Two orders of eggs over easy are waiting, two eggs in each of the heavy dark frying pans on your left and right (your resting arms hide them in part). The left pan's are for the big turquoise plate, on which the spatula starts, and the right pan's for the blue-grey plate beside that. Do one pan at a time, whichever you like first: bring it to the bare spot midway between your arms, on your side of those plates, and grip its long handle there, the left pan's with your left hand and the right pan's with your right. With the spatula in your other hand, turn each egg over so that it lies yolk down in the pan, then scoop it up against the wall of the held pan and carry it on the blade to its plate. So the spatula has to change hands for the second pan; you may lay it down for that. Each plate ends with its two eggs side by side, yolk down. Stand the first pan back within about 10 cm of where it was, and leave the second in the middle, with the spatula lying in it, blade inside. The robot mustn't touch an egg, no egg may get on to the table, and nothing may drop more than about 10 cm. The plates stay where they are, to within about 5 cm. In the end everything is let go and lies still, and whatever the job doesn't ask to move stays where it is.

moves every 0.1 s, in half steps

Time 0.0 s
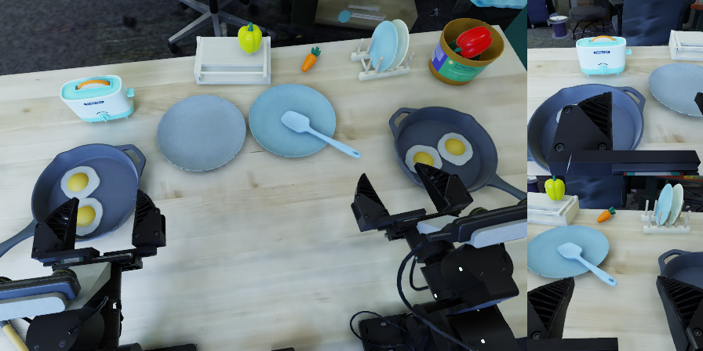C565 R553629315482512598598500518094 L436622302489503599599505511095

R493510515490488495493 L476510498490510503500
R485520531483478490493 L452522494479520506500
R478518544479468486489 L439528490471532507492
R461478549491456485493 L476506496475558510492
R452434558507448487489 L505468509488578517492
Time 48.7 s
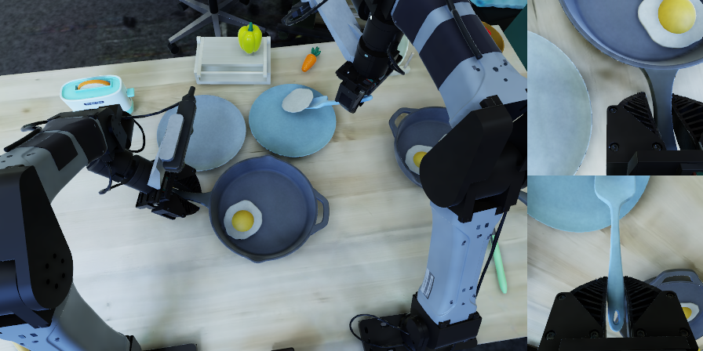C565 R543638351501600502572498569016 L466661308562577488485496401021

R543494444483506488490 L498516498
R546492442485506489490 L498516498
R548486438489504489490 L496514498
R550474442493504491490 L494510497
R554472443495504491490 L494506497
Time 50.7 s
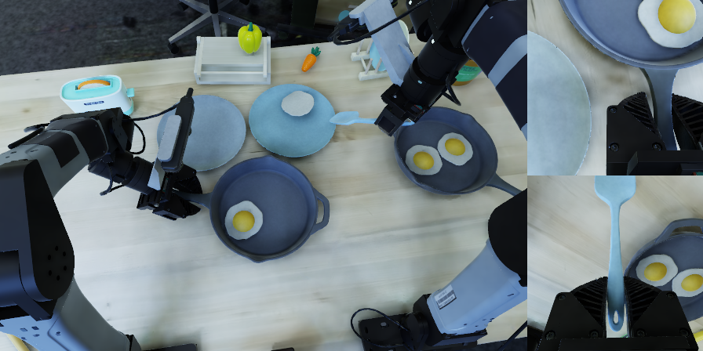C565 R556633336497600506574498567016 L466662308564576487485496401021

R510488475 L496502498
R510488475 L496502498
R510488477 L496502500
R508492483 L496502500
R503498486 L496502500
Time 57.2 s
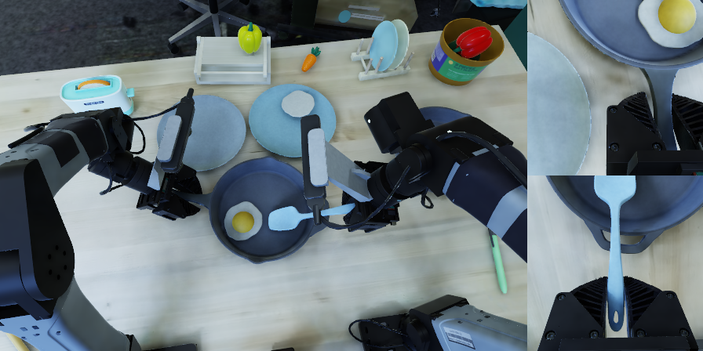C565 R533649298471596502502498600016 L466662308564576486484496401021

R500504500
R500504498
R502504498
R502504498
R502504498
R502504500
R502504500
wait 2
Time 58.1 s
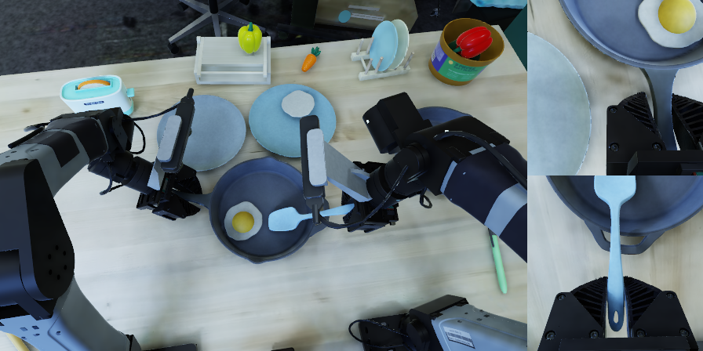C565 R532649298471596501502499600016 L466662308564576486484496401021

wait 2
R500502500
R500504500
R498508502
R498510502
R489506505
R483504506
R477504508
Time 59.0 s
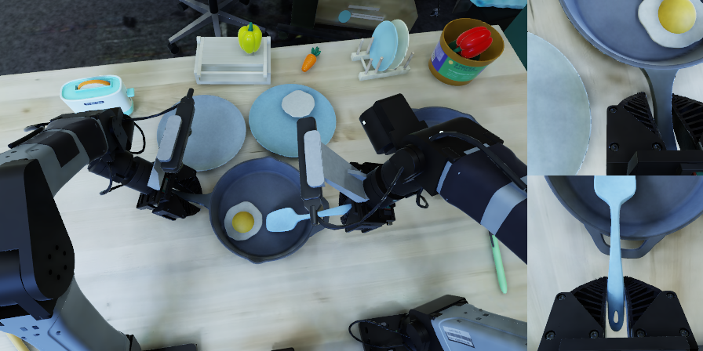C565 R531650298471596501500499600016 L466662308564576486484496401021

R475502508
R477498510
R477496514500506500490
R483492514502506500490
R480490516504506500490
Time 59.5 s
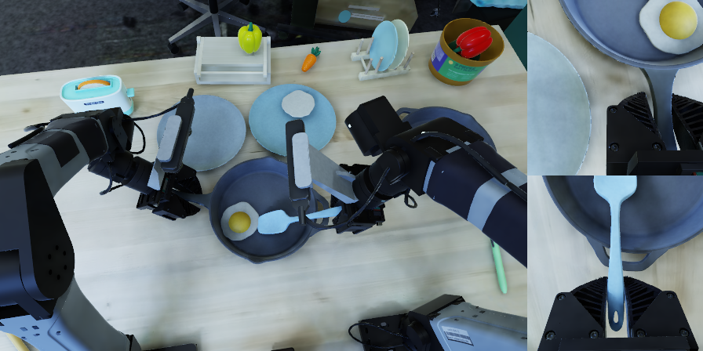C565 R528652298471596499499501600016 L466662308564576486484496401021

R478488518504506500490
R478488520506506501490
R478488522506506499490
R478486524506506499490
R480486524506506499490
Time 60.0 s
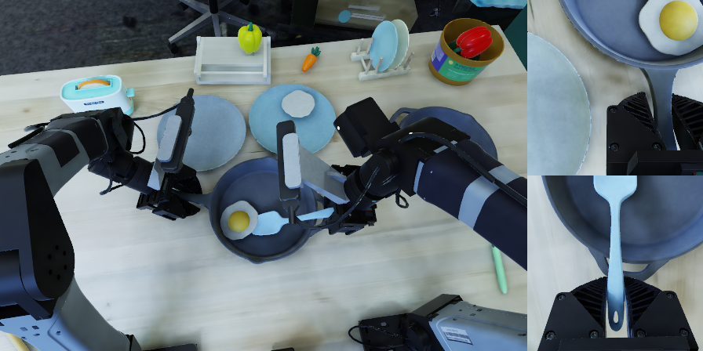C565 R524652298471596497499503600016 L466662308564576486484496401021

R486486525508506501490
R492486523508506501490
R494486524508506499490
R494486522508506499490
R494486522508506499490
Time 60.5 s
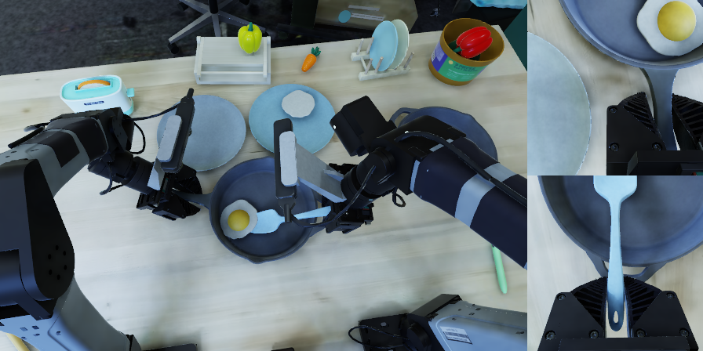C565 R524652299471596498500502600016 L466662308564576486484496401021

R494488520506504501490
R497490516
R499494510
R502498504
hold
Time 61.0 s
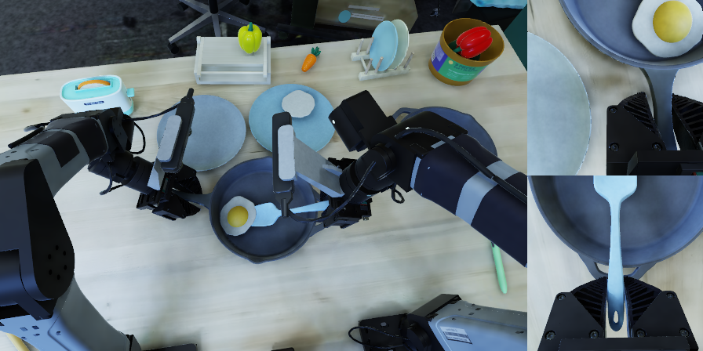C565 R523651301471596501502500600016 L466662308564576486484496401021

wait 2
R488506501502500498490
R476510502
R466512501502500500490
R460512502501500506490
R459510504501502510490
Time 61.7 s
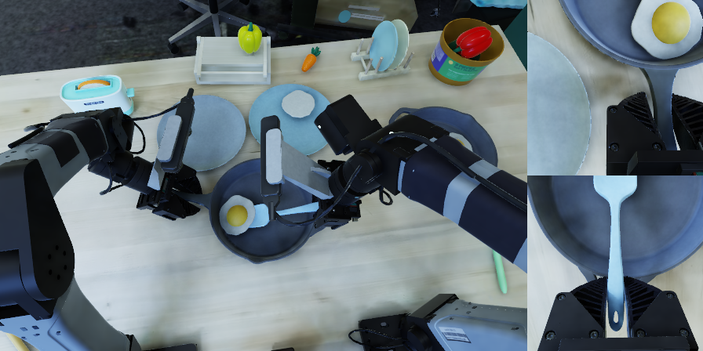C565 R519652301472596502501499600016 L466662308564576486484496401021

R458510502501502512490
R454512500501500514490
R450514495499500514490
R465522491496498520490
R479528486496498526490
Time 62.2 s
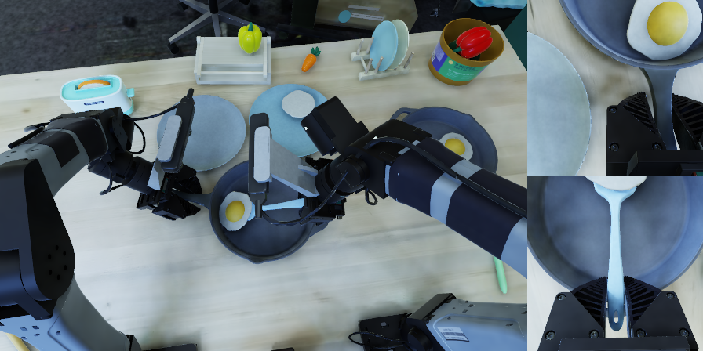C565 R512654303466594505502496600016 L466662308564576486484496401021

R494524483495498534490
R497512486496498540490
R503498486500496540490
R505488488506494539490
R519474488509496533490
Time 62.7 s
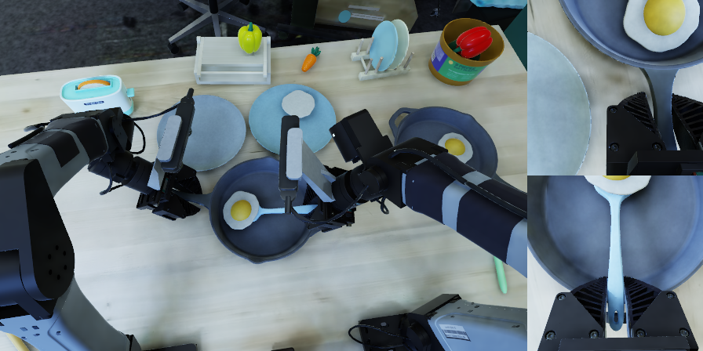C565 R516659302452588503508501600016 L466662308564576486484496401021

R536464485508498525490
R550462483506502517490
R559466471503502510490
R562474456496500504490
R565476448492500499490
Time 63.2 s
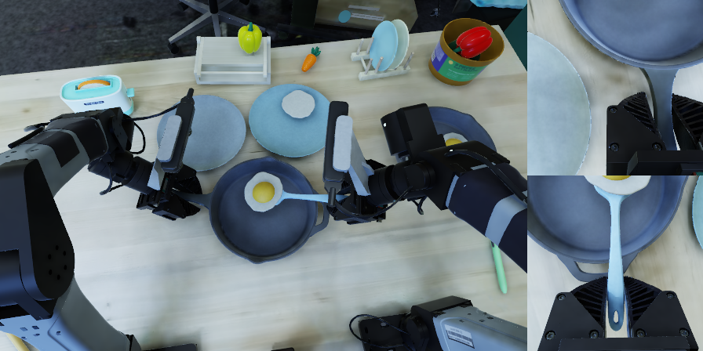C565 R528652305449585514517495598016 L466662308564576486484496401021

R563470444489498489490
R561458447490498481490
R563446454491498471490
R568444456489500465490
R552466455488500473490
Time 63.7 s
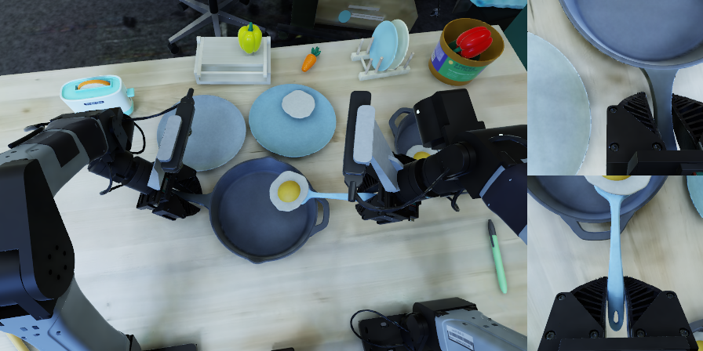C565 R539643303461591513520494598016 L466662308564576486484496401021

R534486455488498481490
R520500458489496491490
R511498467492496495490
R504494474
R504494478
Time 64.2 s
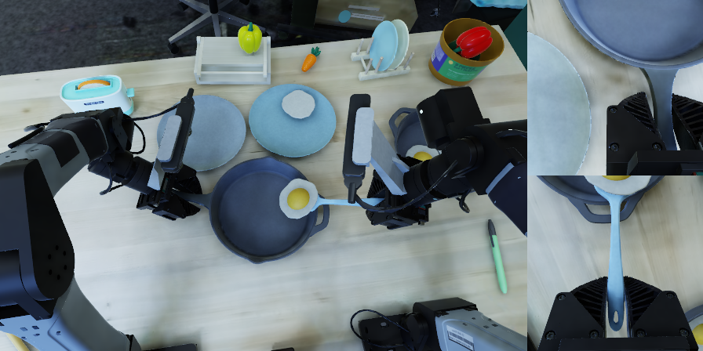C565 R542643299467594509520498598016 L466662308564576486484496401021

R502494482
R501496488
R501498492
hold
hold
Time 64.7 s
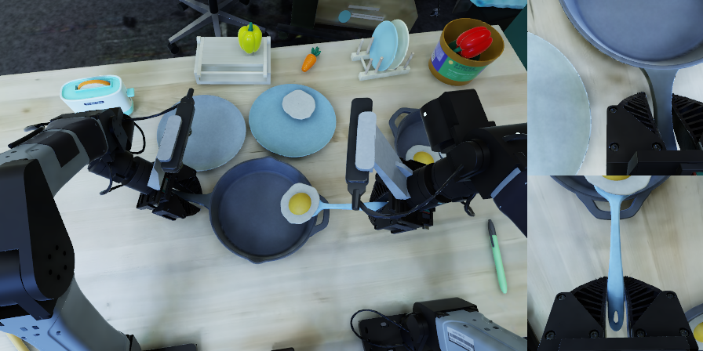C565 R543642297467594508519498598016 L466662308564576486484496401021

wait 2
R494492499499500494490
R492482499499500486490
R490474501498502478490
R488470503496504476490
R492474501492508473490
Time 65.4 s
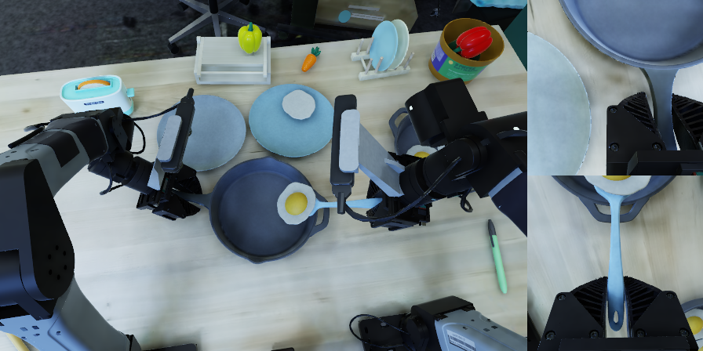C565 R540637298474596509514495599016 L466662308564576486484496401021

R498482502489510471490
R498486502487510469490
R498486502489510467490
R496484502489510467490
R496484502491510467490
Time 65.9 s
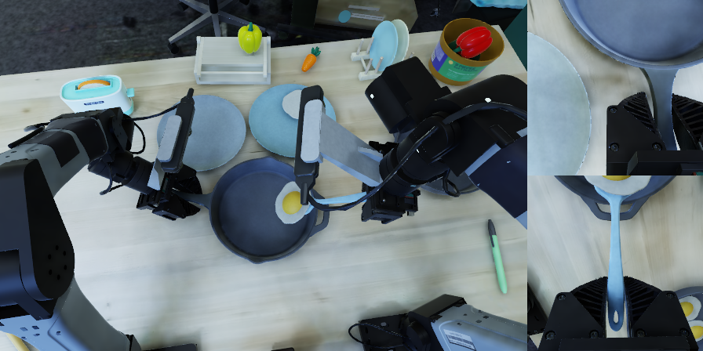C565 R537632298489599505513496599016 L466662308564576486484496401021

R498484504491512465490
R498486504491512465490
R500492502493510471490
R502498502496510480490
R498502500497510490490
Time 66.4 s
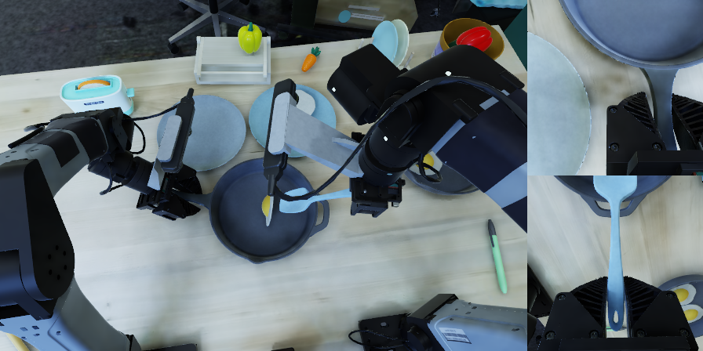C565 R534628299500600503515497599016 L466662308564576486484496401021

R490504503498508496490
R479510508500506502490
R473514510501504508490
R467520511501504512490
R465526511503504516490
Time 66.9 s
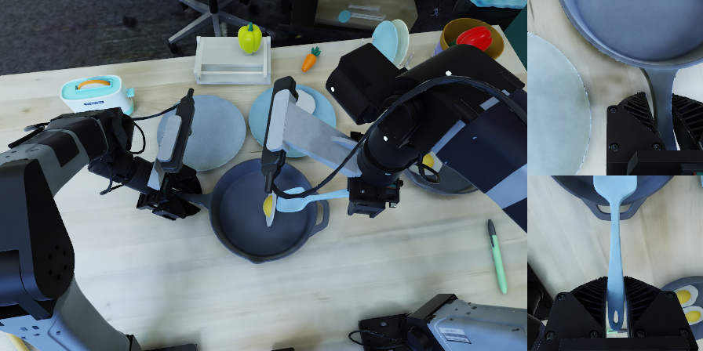C565 R532628299498600503516498599016 L466662308564576486484496401021

R467530511503504516490
R469528509503504514490
R469520511504504516490
R469518513506504517490
R471518511506504517490
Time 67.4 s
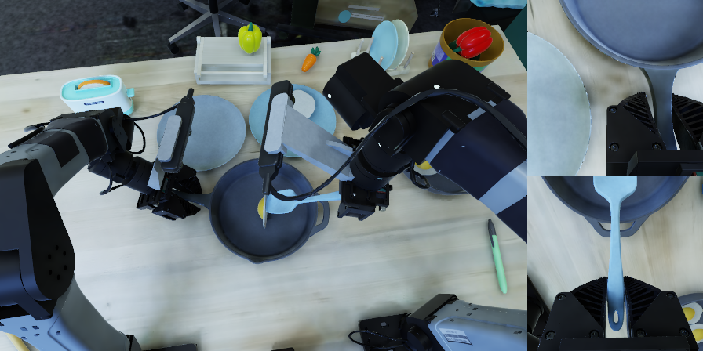C565 R529632299491600503516499599016 L466662308564576486484496401021

R475514510505502513490
R481510510505502511490
R485508509503504506490
R487508507504504504490
R489508507
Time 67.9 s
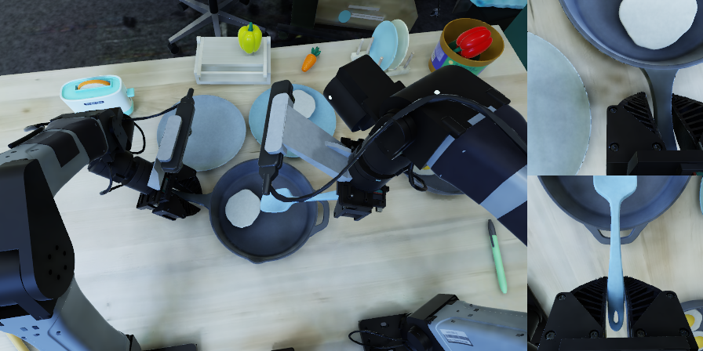C565 R527633300488599504516498599016 L466662308564576486484496401021

R489508507
R491508505
R494504503
R496502502
hold
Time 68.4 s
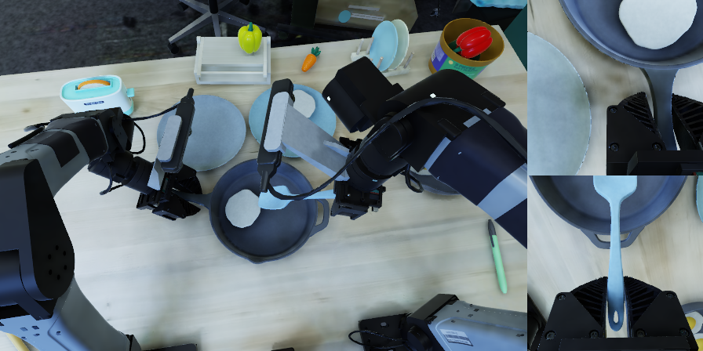C565 R526634301487599505519497598016 L466662308564576486484496401021

hold
hold
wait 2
R519522492499496508490
R537544487501494514490
R546554484502490518490
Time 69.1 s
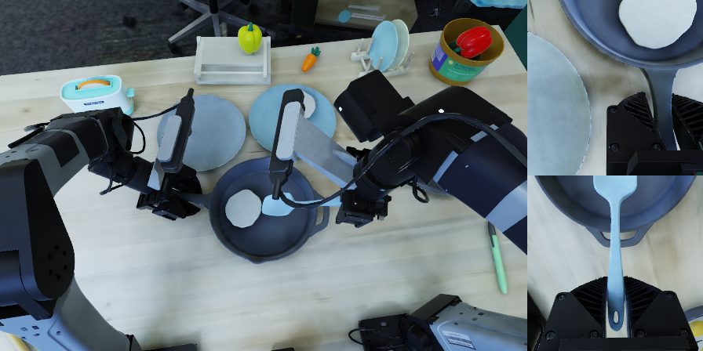C565 R530639297483599503520500598016 L466662308564576486484496401021

R534554497506488517490
R513554507508484517490
R497558514509486511490
R490556517507488509490
R476532522507490507490
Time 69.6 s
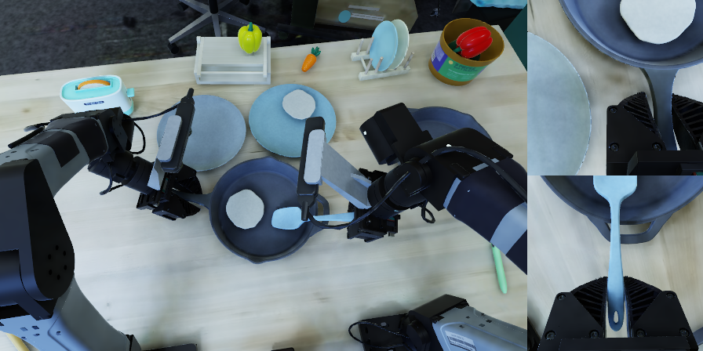C565 R534650295477597503518501598016 L466662308564576486484496401021

R466514525508492505490
R462504523506494505490
R458506516
R460504516
R460502518
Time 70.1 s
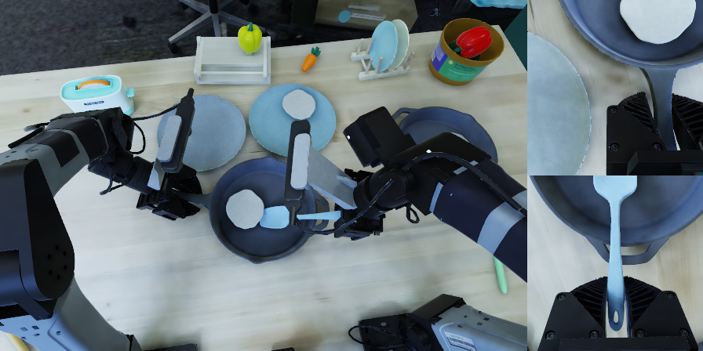C565 R528652297475597505514498599016 L466662308564576486484496401021

R460498522
R464496523
R470496523
R480494524
R480494524
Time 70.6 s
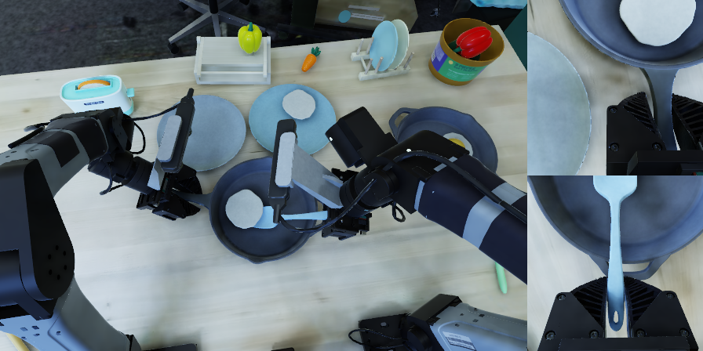C565 R523652297474596504514500599016 L466662308564576486484496401021

R478494524
R474496524504502500490
R476496526
R481496526
R485496527
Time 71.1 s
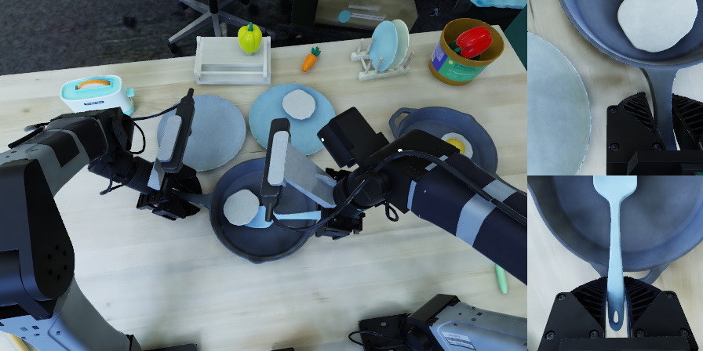C565 R521652297474596504515500599016 L466662308564576486484496401021

R490494525
R490494525
R490494525
R490494525
R492496519
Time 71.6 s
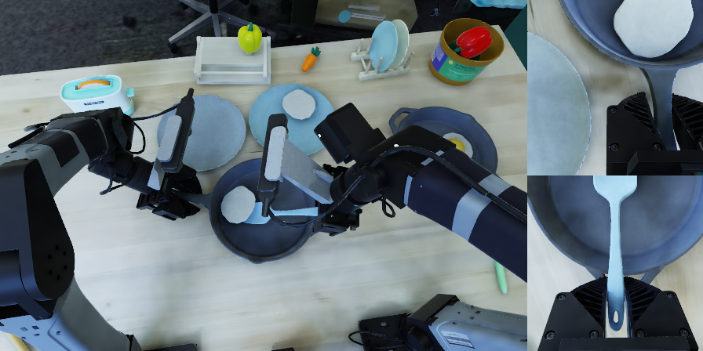C565 R519652299473596505515499599016 L466662308564576486484496401021

R499498512
R501500506
hold
hold
hold
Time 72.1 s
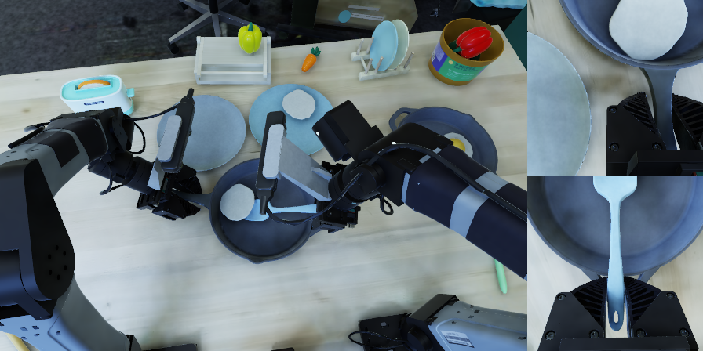C565 R519652300474596506515498599016 L466662308564576486484496401021

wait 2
R492504501
R484508503502498498490
R476510504
R471508505
R471506505500502502490
R473506506500502504490
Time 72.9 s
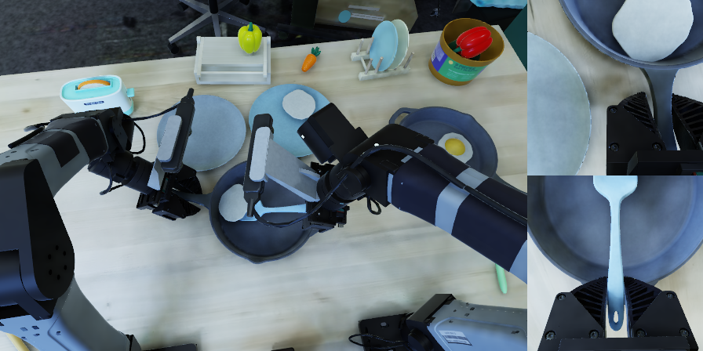C565 R515653301475597506514497599016 L466662308564576486484496401021

R471506505
R469506505501502506490
R467506505
R467506505
R478510504501502512490
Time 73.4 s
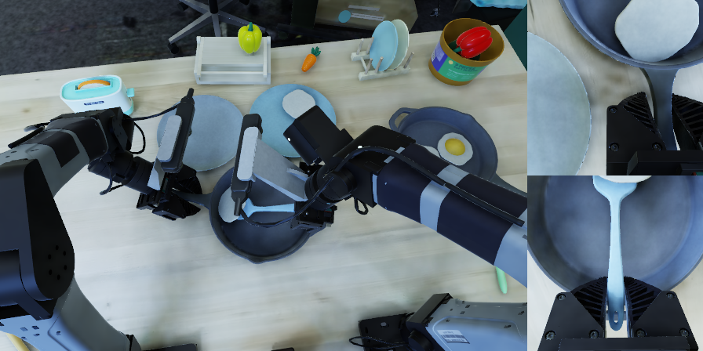C565 R510654302473596507514497599016 L466662308564576486484496401021

R490516503502502520490
R498516498504502526490
R501512492503500532490
R499502494505498535490
R496494496507496537490
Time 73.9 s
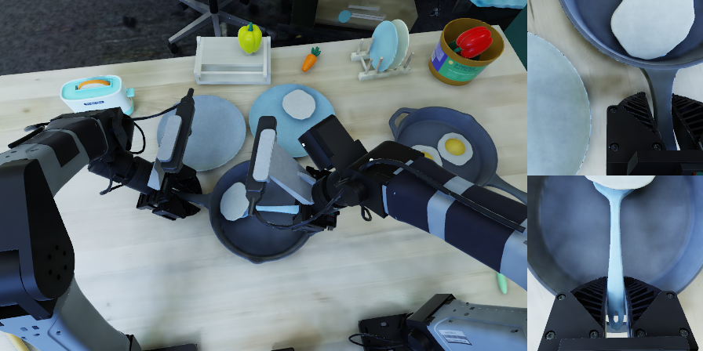C565 R511658302463592509518498598016 L466662308564576486484496401021

R494484495508494541490
R495478491510492543490
R497472490510490545490
R497468490512490545490
R491472489509488535490
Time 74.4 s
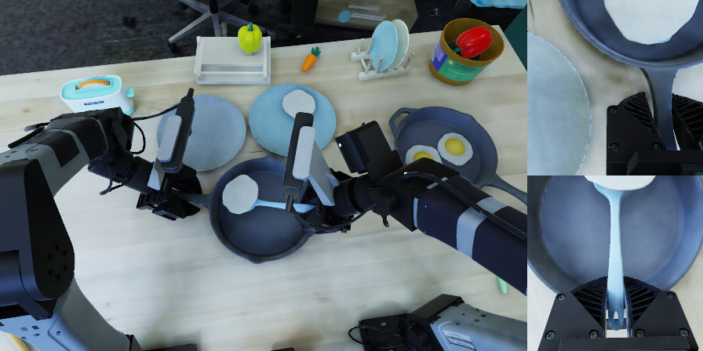C565 R513656303446583513521498598016 L466662308564576486484496401021

R485476487508488527490
R483482486506488519490
R489486485505490514490
R493490485503492512490
R495490486503492510490
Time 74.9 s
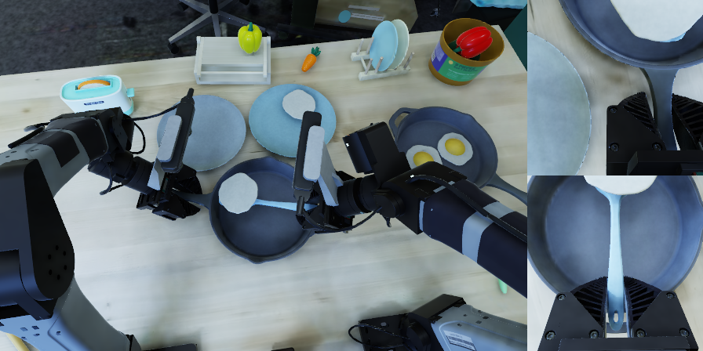C565 R511655302440579513519498598016 L466662308564576486484496401021

R495492487503494508490
R495494491503496506490
R496498496
hold
hold
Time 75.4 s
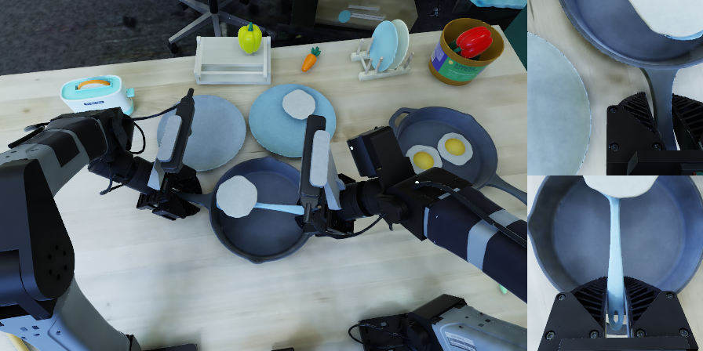C565 R511653301437576513516497599016 L466662308564576486484496401021

hold
hold
hold
R524484518497504494490
R547468538495510489490
R561454552493512485490
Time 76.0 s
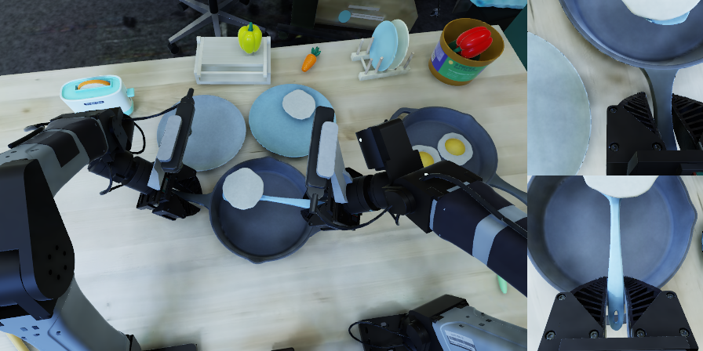C565 R515650306438577517520495598016 L466662308564576486484496401021

R561452552492510481490
R548478525488504483490
R555496515482506478490
R565502518480508474490
R557504517484508476490
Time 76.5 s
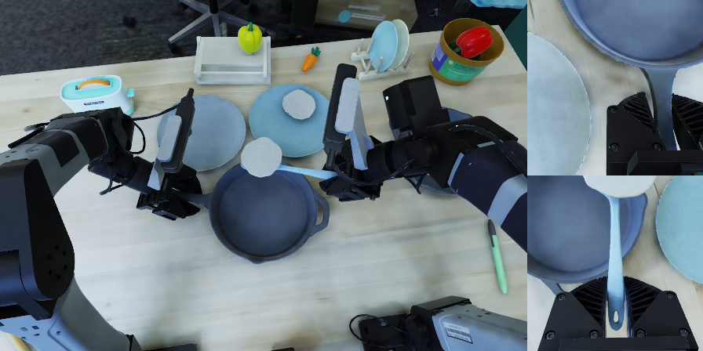C565 R524642316444581520526495596016 L466662308564576486484496401021

R562502528486508477490
R568506528484510474490
R558510523484508478490
R564510528484510476490
R566510528482510474490
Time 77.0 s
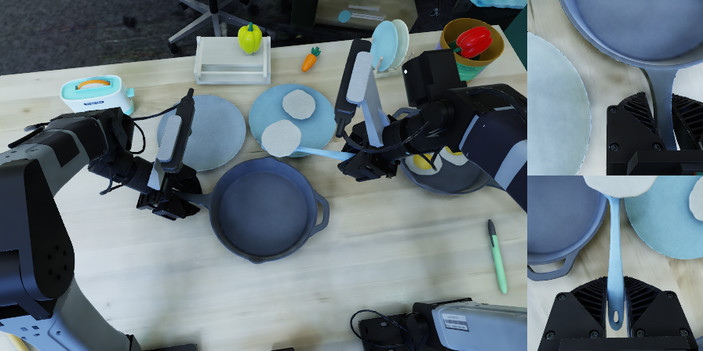C565 R533641324452585521532495595016 L466662308564576486484496401021

R556510523484508476490
R556512523484510476490
R553514515482508478490
R553512517482508478490
R547512512484508480490
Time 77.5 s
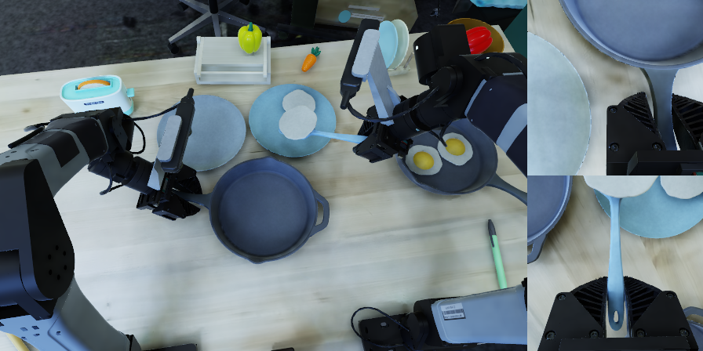C565 R541641332461590521537494593016 L466662308564576486484496401021

R540518506482506478490
R534522501480504476490
R528524499482504478490
R521526490480504476490
R515528485480504474490
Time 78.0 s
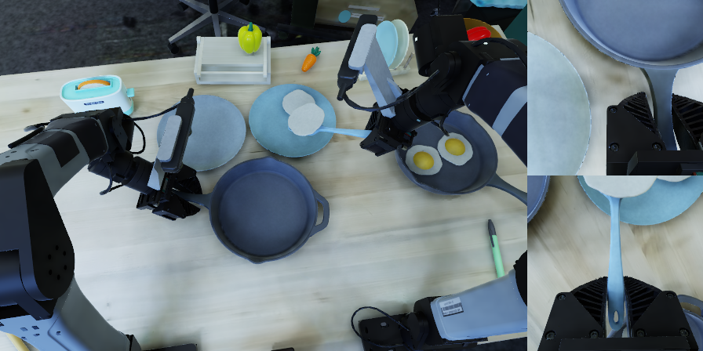C565 R545642335469593520538493592016 L466662308564576486484496401021

R513526487480502476490
R507528487480504476490
R509528487478504474490
R509526487480506476490
R509522485482506480490
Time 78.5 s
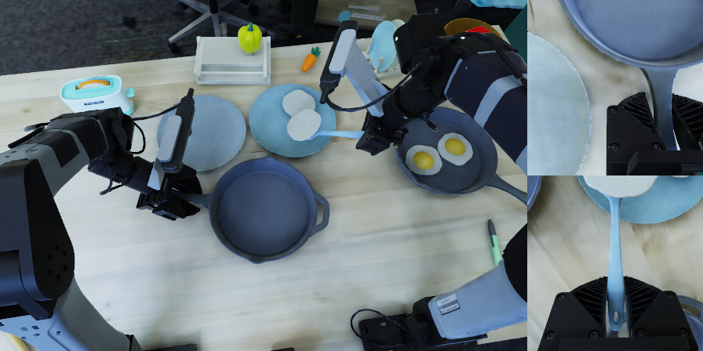C565 R545645336477596516536493593016 L466662308564576486484496401021

R514518483483506484490
R514512483485506487490
R511512485485506487490
R509512485487506489490
R509512485487506489490
